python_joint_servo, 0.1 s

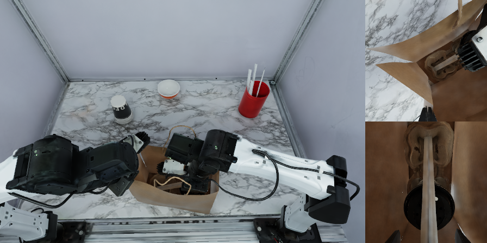R joints 69 99 97 -77 -2 -10, 119 -67 195, 3 18 -98, 98 -18 0, 55. L joints -77 89 107 -85 -19 -32, 120 96 301, 40 -28 -87, -65 -75 -6, 2. Camera -85 -34 827, 56 -2 -83, -2 -100 1
right.servo_j([1.208, 1.736, 1.694, -1.351, -0.039, -0.177])
right.gripper.move(0.055)
left.servo_j([-1.349, 1.557, 1.865, -1.486, -0.323, -0.557])
left.gripper.move(0.002)

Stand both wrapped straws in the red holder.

right.servo_j([1.204, 1.741, 1.613, -1.259, -0.039, -0.176])
left.gripper.move(0.000)
